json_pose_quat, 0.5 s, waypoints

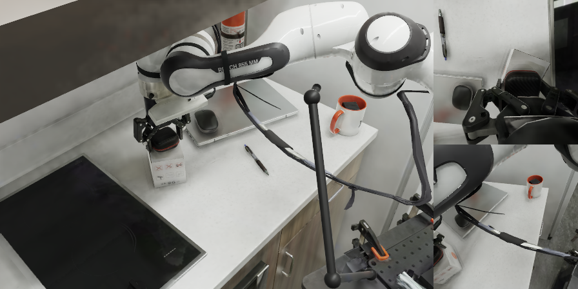R 635 424 90, -1 -1 -100, -6 100 -1, 83. Camera -166 723 812, 66 -38 -65, -50 -87 0
{"arm": {"position": [0.635, 0.424, 0.090], "rotation": [0.007, 0.030, -1.000, 0.004], "gripper": 0.083}}

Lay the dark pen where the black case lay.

{"arm": {"position": [0.610, 0.392, 0.151], "rotation": [-0.025, 0.017, -0.999, 0.018]}}
